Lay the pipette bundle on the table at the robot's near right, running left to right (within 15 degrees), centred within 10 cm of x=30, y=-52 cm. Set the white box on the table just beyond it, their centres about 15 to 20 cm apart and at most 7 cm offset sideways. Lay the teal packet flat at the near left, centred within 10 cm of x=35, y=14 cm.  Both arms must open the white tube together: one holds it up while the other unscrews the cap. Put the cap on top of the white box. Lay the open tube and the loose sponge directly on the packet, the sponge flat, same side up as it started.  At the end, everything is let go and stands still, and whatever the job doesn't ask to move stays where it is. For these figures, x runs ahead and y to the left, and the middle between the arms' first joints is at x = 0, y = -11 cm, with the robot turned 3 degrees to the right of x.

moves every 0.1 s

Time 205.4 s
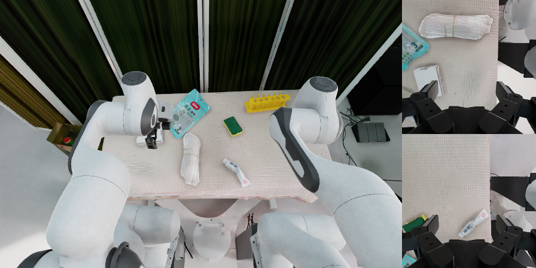C560 R578700352500600500495500400085e571617234 L453701359501600498496498400085e445616242

R489506503500495500500 L502506514500504500500
R477513505500490500500 L504512527500507500500
R467519508500485500500 L506518539500510500500
R471519507500488500500 L505518534498509500500
R469523508499487501500 L506521538497510500500
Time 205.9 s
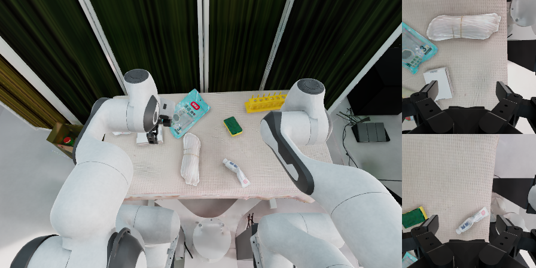C560 R571702353502600501507501400085e573617235 L453704366501600501489501401085e446613249

R467525509498486502500 L506522542497511501500
R463528510498484502500 L507523547497513501500
R470523509498487502500 L505519538497510501500
R469524509498487502500 L505520540497510501500
R467525509498486502500 L504521542498511501500
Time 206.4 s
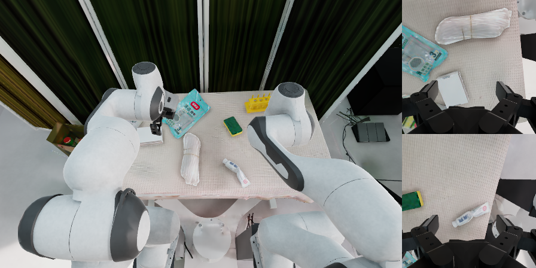C560 R561708356502600501523501403085e575614240 L456710380501600500478500402085e446609266

R462527510498484502500 L504522547499513501500
R469523507498488502500 L503518537498510501500
R468524508498487502500 L503520539498511501500
R467524509498486502500 L504521542498511501500
R462526510498484502500 L505523547499513501500
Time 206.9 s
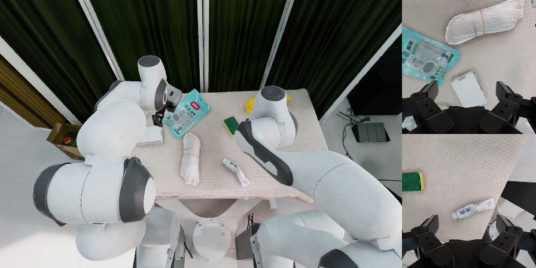C560 R550715358502600502540501408085e575612247 L457715393501600500466501406085e448609281

R469522508498488502500 L504520537499510501500
R467523509498487502500 L505522539499510501500
R466523511498486502500 L505523542499511501500
R461524512498484502500 L506523547499513501500
R468520510498488501500 L504520538499510500500
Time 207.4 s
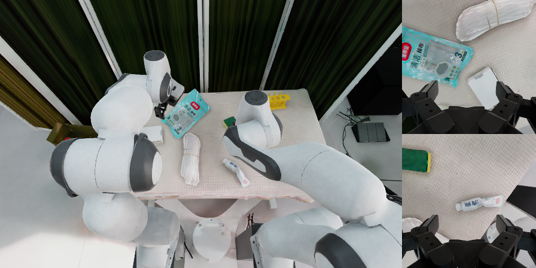C560 R539721360502600502555501416085e574610256 L459721406500600501454501411085e449611296

R466522510497487501500 L505521540498510500500
R464523511497486502500 L506523542499511500500
R461525512498484502500 L507524547499512500500
R468522510498488502500 L506520538499509500500
R467523510497487501500 L507522540499509500500
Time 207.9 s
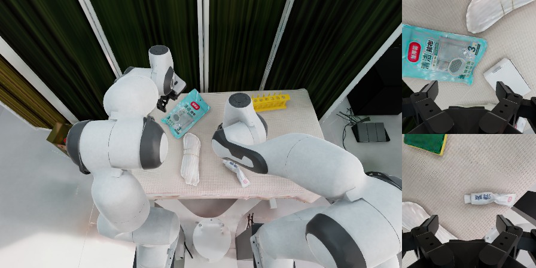C560 R528727363501600502568501426085e571609266 L460727419499600501444500417085e451616310

R465524511497486501500 L508523543499511500500
R461525512498484501500 L509524547499512499500
R468522511498487501500 L508521538499510499500
R466524511498486501500 L507517526499506499500
R464526512498484500500 L505512514498503499500
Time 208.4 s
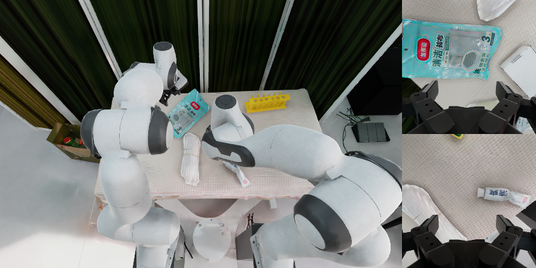C560 R516733365500600501579501439085e566609276 L461732431499600501436500423085e453621321

R462527513499483500500 L504506507
R459530514499482500500 L503503503
R457532515499481499500 L503503502
R460531515499481499500 L503504501
R458531516499481499500 L503504500
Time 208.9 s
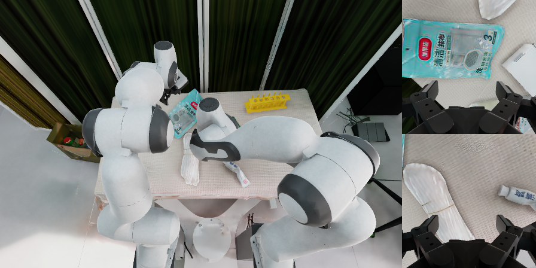C560 R502741367499600501590501457085e560611289 L461733432499600501435500424085e453622322

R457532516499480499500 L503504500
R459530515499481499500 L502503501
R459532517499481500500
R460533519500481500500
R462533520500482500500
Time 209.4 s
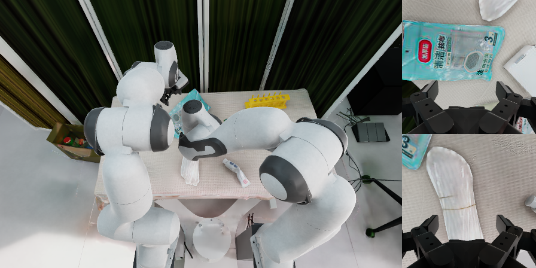C560 R488749371500600500598501478085e553617301 L462734432500600499435500424085e453623323

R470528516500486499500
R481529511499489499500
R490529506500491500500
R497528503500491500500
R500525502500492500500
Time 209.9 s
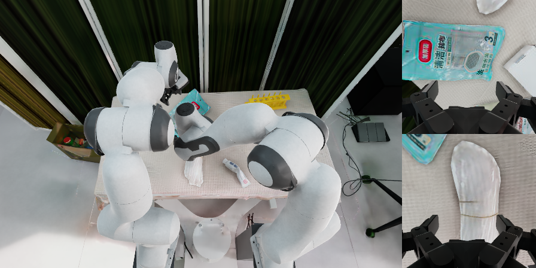C560 R482757373500600499599500489085e549622309 L462734433500600499435500424085e453623323

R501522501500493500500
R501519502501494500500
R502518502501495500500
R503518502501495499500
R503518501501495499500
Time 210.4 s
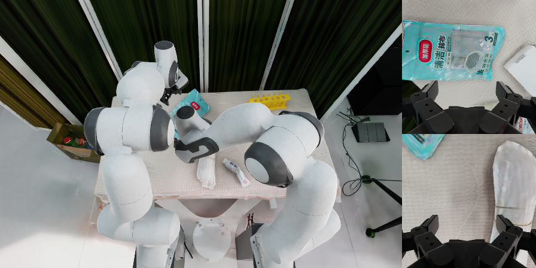C560 R482761373500600499600500494085e548624311 L462734433500600499435500424085e453623323

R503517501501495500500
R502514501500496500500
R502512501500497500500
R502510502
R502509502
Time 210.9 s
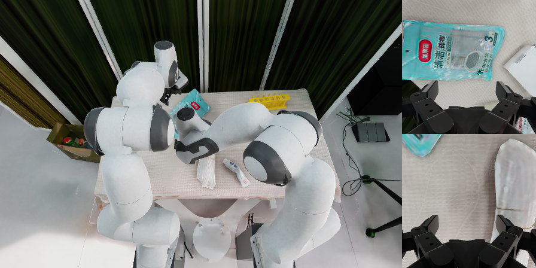C560 R483763372500600499600500495085e547625312 L462734433500600499435500424085e453623323

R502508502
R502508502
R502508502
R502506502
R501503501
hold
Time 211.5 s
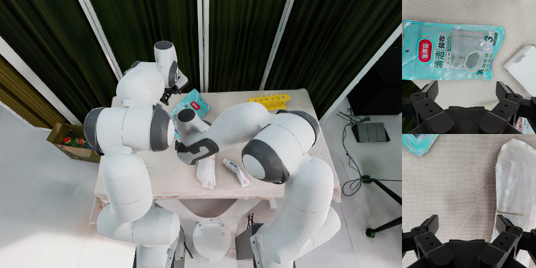C560 R483766373500600499600500497085e547626314 L462734433500600499435500424085e453623323

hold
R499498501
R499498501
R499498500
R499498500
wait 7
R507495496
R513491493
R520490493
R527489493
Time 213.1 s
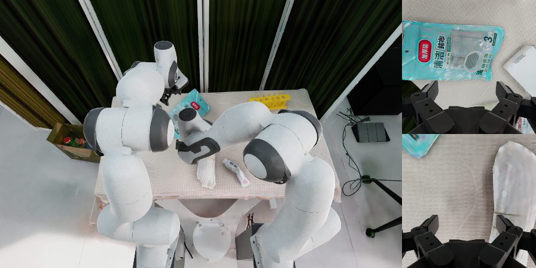C560 R485765373500600500600500497085e548625313 L462733432500600499435500424085e453623323

R537491489500501499500
R543494486
R540496484
R534497485
R525497486501502502500
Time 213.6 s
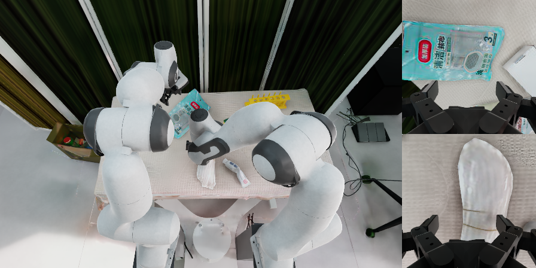C560 R498764372502600499600498497085e553621310 L462733432500600499435500424085e453623323

R519496488
R515496490
R513496491
R509496493
R506496493
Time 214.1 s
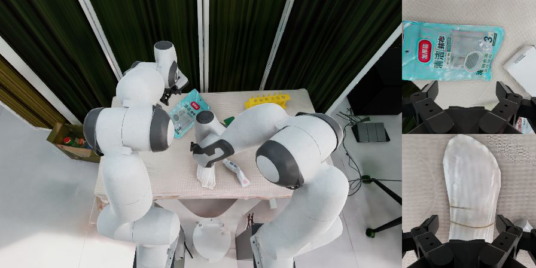C560 R502765370501600500600499496085e554620309 L462733432500600499435500424085e453623323

R503500495 L505514500
R501505496 L509529500500501500500
R501506497 L510532500
R499511500 L513542503
R498516502 L514548506
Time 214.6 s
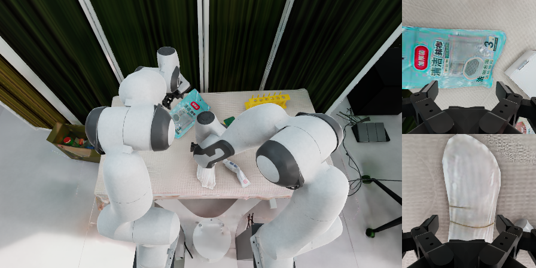C560 R502765370501600500600499496085e554620309 L465740430500600499434499425085e454624325

R497517503 L513544508
R498520502 L515545512501500501500
R499519502 L515543515
R499518503 L516540517
R499514503 L512531518
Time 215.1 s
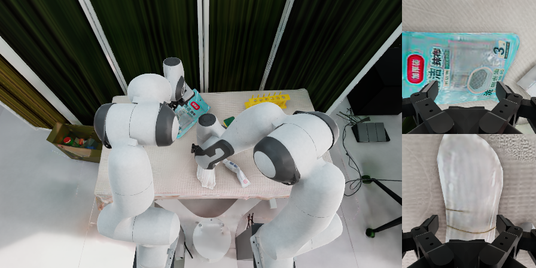C560 R503770370500600499600500496085e554622312 L469754430501600498432499427085e455629330

R500513502 L511528515
R500511501 L509525512
R501511500 L508523510502498501500
R501510499 L508522508
R501510498 L507521507
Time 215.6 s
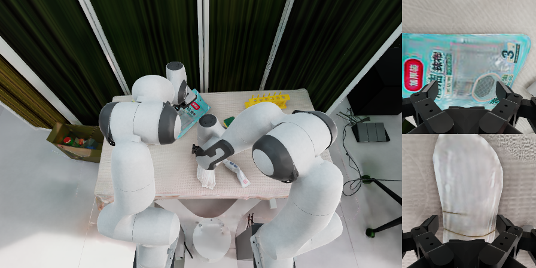C560 R504771370500600499600500496085e554623313 L471760431501600498432500427085e456632334

R502510497 L507520506
R502510496 L506519506
R503509496 L506519505
R503509496 L506518504
R502508497 L505516505
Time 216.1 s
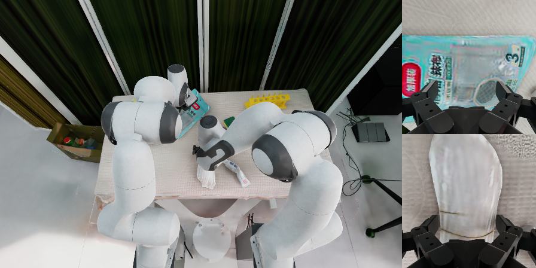C560 R504772369500600499600500496085e553623313 L472763430501600499432500427085e457634335

R501507497 L505513505
R500507498 L504511506
R500507498 L504510506
R500506498 L503510506
R500504498 L503510506
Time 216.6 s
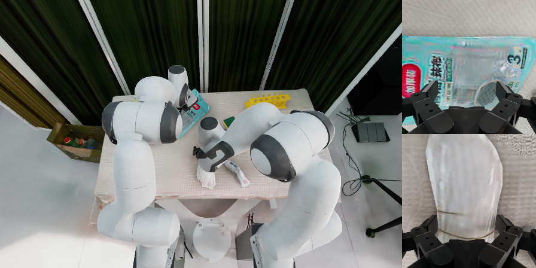C560 R504774369500600500600500496085e553624314 L473764430501600499432500426085e457634335

R500502499 L503509505
L501507505
L499503505
L497500505
L497498505
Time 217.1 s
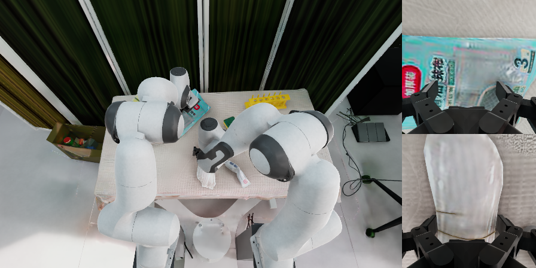C560 R504775368500600500600500495085e552624314 L473767431501600500434500425085e458636337

L498498503
hold
hold
L500500498
L500500498
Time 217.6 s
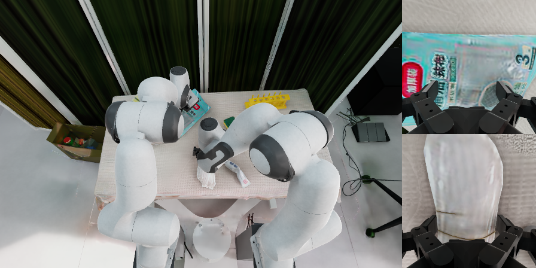C560 R504775368500600500600500495085e552624314 L473766432500600500433500425085e458636337

L500500498
hold
hold
hold
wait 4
R500499500500500500460 L501505505
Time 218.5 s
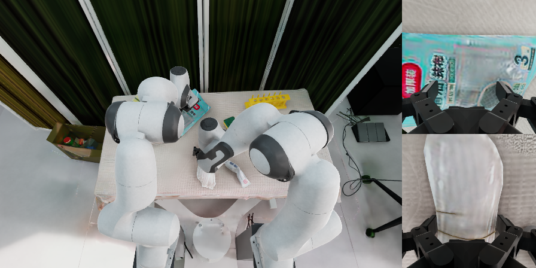C560 R504775368500600500600500495085e552624314 L473767432500600500433500425085e458636337

R500499500500500500460 L502511509
R500499501500500500460 L501517504
R501501499499500499460 L500522498
R501502498499500499460 L499518496
R501502498499500499460 L500512498
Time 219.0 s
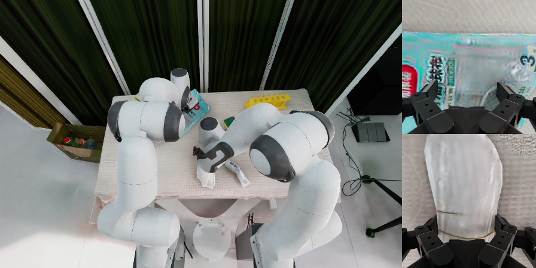C560 R504774369499600501600501495075e553623313 L473770432499600499433498426085e458638339

R502487496 L504508494
R504472494 L508507489
R505457492 L511507484
R505456493 L511507483
R508451492500507501490 L513506478
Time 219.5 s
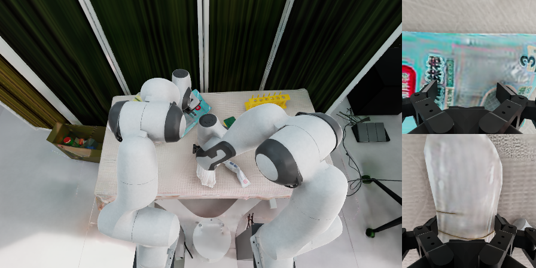C560 R505766369501600500600499494075e555620308 L475771431499600499433498425085e459638339

R510449490500512501490 L514505472
R511450490499515501490 L514504469
R523460491499518501490 L516504459
R534471491499520502490 L517504451500501499500
R536482491499518502490 L516504451
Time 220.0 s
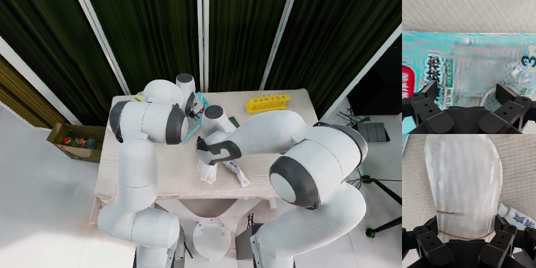C560 R511753369501600501597499475075e560613296 L480772425499600500433499426085e461635336

R542490489499518502490 L513503449500502499500
R544494487499518502490 L510503449
R546494485499518502490 L508502448500503499500
R534493487500514502490 L505501456
R534492488501514502490 L502501455
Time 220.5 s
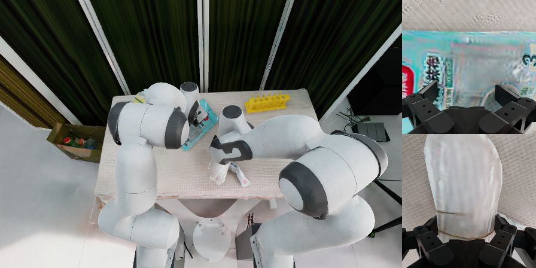C560 R528752366503600498590497457075e564611290 L485772413500600500431499427085e462631331

R535492488502515503490 L501501454500503500500
R540493488502517503490 L500501451500504500500
R533493490502514503490 L500501457500503499500
R534493490502514503490 L497500455500504499500
R535493490502515503490 L494500454500505499500
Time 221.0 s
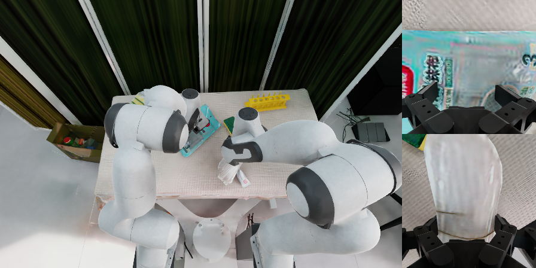C560 R543752363503600498581497442075e567610284 L486772403500600500429499430085e462627327

R540493489502517503490 L492500451500506500500
R532493491503514503490 L492500456500505500500
R533493491503514503490 L489500455500506499500
R534493491503515503490 L487500455500508499500
R539494490503517503490 L484500453500509499500
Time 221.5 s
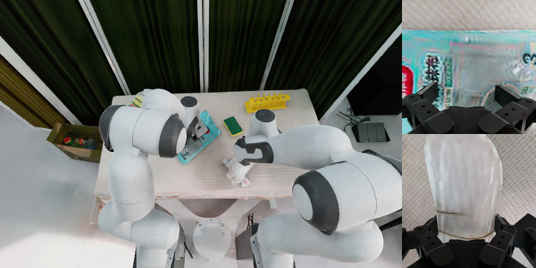C560 R558752361502600498570497429075e570609280 L484772393499600500426499433085e461623322

R531494492503514503490 L485500459500508499500
R533494492503514502490 L481499459500509499500
R535494491503515502490 L477499459500510499500
R540494491503517502490 L474499457500512499500
R532494492503513502490 L477499462500510499500
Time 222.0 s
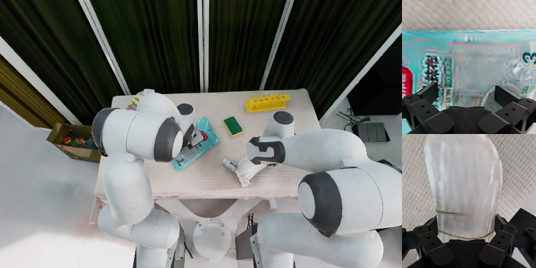C560 R572752358501600497555497417075e572609276 L480773384499600499420499440085e459620318

R534494492503513501490 L475499462500510499500
R536494492503514501490 L473499463501511499500
R542494492503515501490 L469499462501512499500
R534494493503512500490 L473499466501510499500
R536495493503512500490 L471498466500511500500
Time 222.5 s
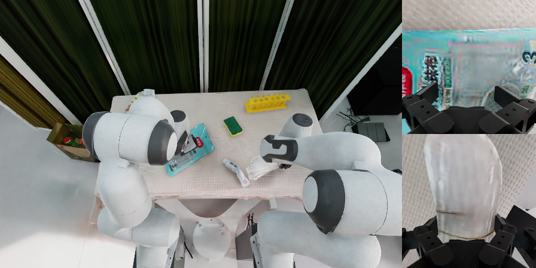C560 R586752355500600497540498408075e574608275 L473773376500600500415500448085e456618314

R537495492503513500490 L469498467500512500500
R543495492503515500490 L467498467500513500500
R535495493503512499490 L472498471501511499500
R535502494503514499490 L467498470501512499500
R534508496502517499490 L462498469501514499500
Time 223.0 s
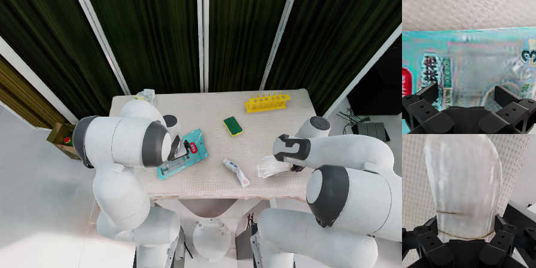C560 R601752353500600498523499403075e576609275 L464773370499600499409499459085e452616311

R531512497502516500490 L464498470501514499500
R524525502501514500490 L464498472501513499500
R516537508501513500490 L468497475501512499500
R509543510500512500490 L473497477501511500500
R504546509499511500490 L476497479501510500500
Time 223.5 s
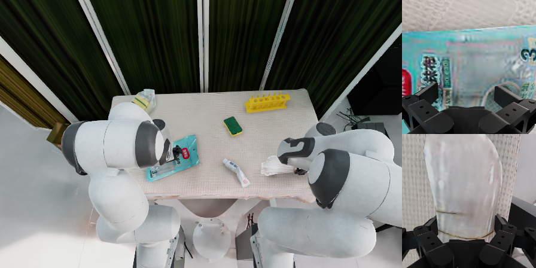C560 R608759352501600500506500400075e579610283 L453773365500600499404499472085e448615308

R503541509499508501490 L480497481501508500500
R502535509500505501490 L482497482501508499500
R501527510501503501490 L485498484502506499500
R500522510 L489498485502504499500
R501517509 L493493487502503500500
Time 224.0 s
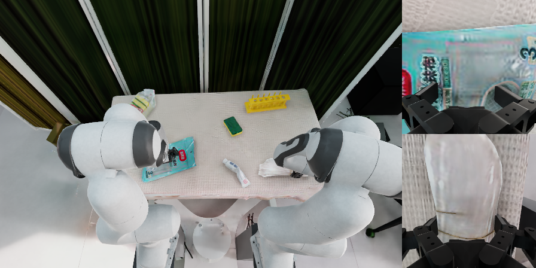C560 R608770352501600499500499400075e583613297 L449773364500600499403499477085e447614307

R502514509 L495489489
R501511505 L495475485
R501509502 L495461481501502500500
R500508499 L495449477
R500506499 L496454477
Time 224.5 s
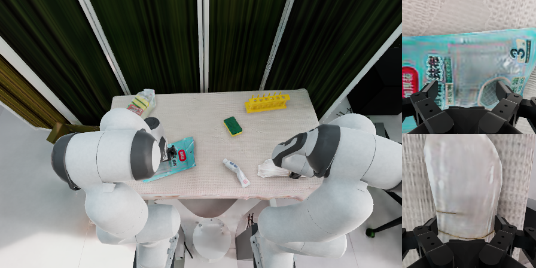C560 R607773352500600499500499400075e583615300 L449765363499600498403499477085e448611298

R500505499 L505457487502500499500
R501505500 L516461497502499499500
R501504500 L523466504502499499500
R502504501501500500514 L533476511502498499500
R502504500501500500510 L539485516501497499500
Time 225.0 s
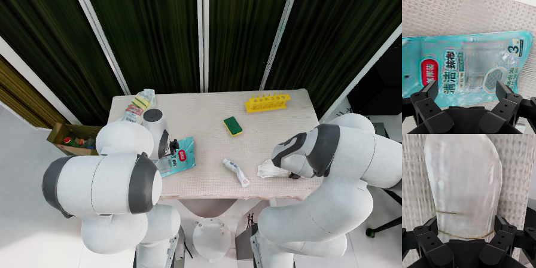C560 R607773352500600500500500400076e583615301 L454753365498600500403498476085e450609284

R502503500500500500510 L543492518501497498500
R501502500500500500507 L536497515500497498500
L536502516499497498500
L538506517498496498500
L542507519498496498500
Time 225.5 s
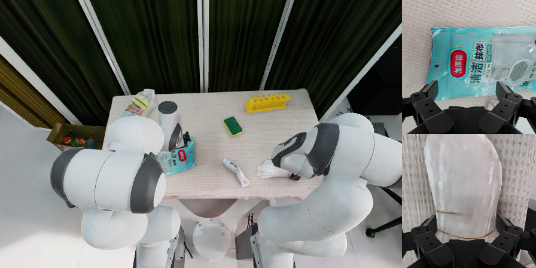C560 R607774352500600500500500400085e584615301 L468749373498600502404499473085e453609287

L534508515498498498500
R500497502 L535507516498498498500
R501495503 L535507517498498499500
R501492504 L539505520498497500500
R501492504 L531505516
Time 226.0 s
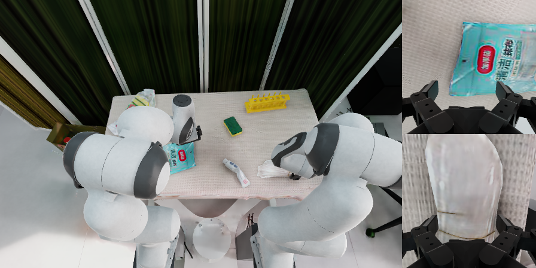C560 R608774352500600500500500400085e584615301 L481750380499600501405500470085e454611296

R499481499 L534505517
R497469494 L535506518499498499500
R494458490 L539506521
R493459490 L532506516
R493453490 L533506517499498500500
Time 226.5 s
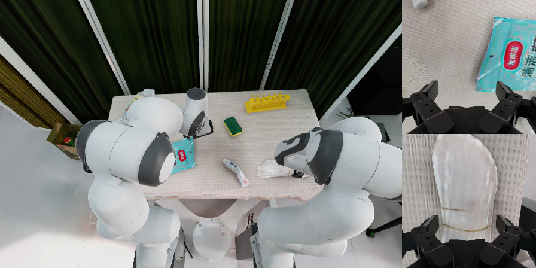C560 R608767352500600500501500400085e582612293 L494750387500600501405500468085e456614304

R493450489 L535506518
R494447490 L540505521499498500500
R496456490 L533504517
R498455488 L535505518498498499500
R501454486 L536505519
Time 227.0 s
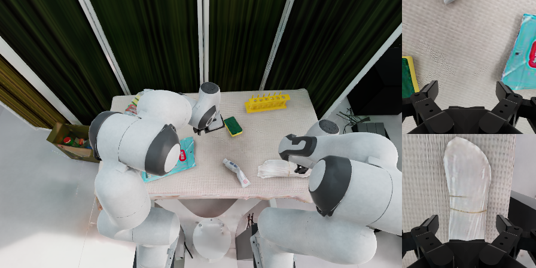C560 R607753352498600500502500400085e577609276 L507749394500600501406500465085e459617312

R503451484 L540505522499498500500
R504459485 L533505518
R507456489 L536505518499498500500
R510455491499502497500 L537505520
R512451493499502497500 L540504523499498499500
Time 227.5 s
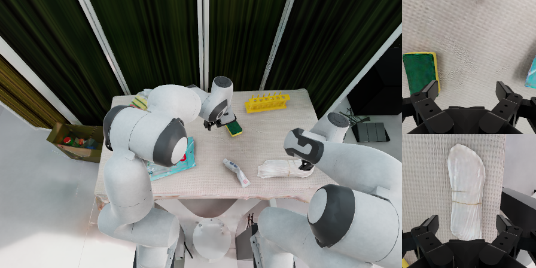C560 R607739352497600501502501400085e573609262 L520749401499600501407500462085e464622319

R512459493499502497500 L533504519
R510471492499501497500 L534505520
R508483489498501497500 L535505521499498500500
R507491488497501497500 L536504522
R506494488497501497500 L534504520
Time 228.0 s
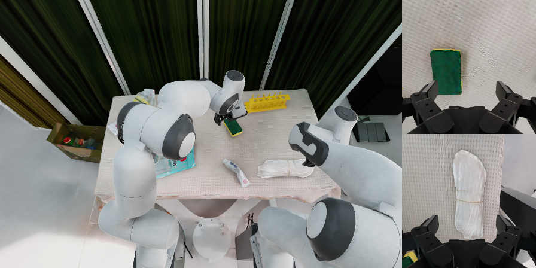C560 R608732353497600502501502400085e572610256 L532749408500600500408500460085e468628326

R507494488497501497500 L526511516
R507494488497501497500 L518516512500499500500
R506493490498501497500 L512519509
R503493494 L509518507
R501494497 L508514506
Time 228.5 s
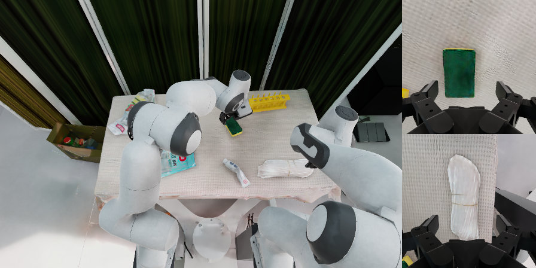C560 R610731350500600499501499400085e571610255 L538754412499600499409499459085e472634331

R499497498 L509511506
L509509506501499499500
R499503499 L509509506
R498504499 L508510506
R499504500 L507508505
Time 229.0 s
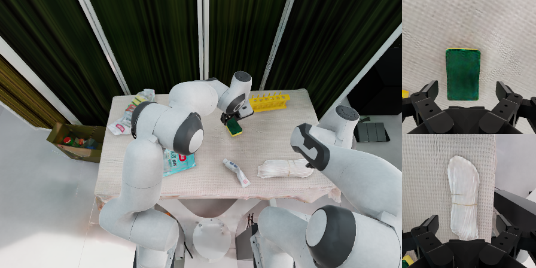C560 R610730350500600499500499400085e571610253 L539757413499600499409499457085e473637333

R499503501 L506506504
R500502502 L505504503
R500501502 L504502503
R500501502 L504501503
R500501502 L503501502
